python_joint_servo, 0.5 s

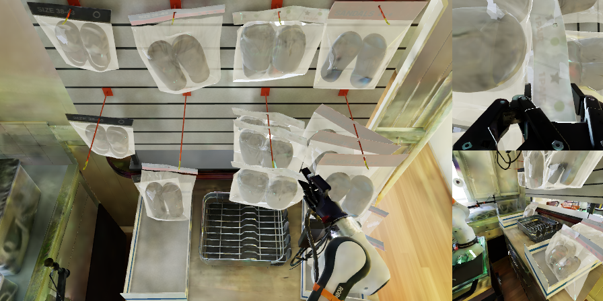R joints -13 -26 -25 -118 82 119 -6, 518 -212 662, 89 45 0, 0 0 100, 46. Camera -16 2 1504, 59 2 -80, 3 -100 0
arm.servo_j([-0.220, -0.452, -0.433, -2.054, 1.440, 2.085, -0.097])
arm.gripper.move(0.046)

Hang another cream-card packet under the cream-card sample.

arm.servo_j([-0.204, -0.411, -0.429, -2.029, 1.466, 2.108, -0.114])
arm.gripper.move(0.006)
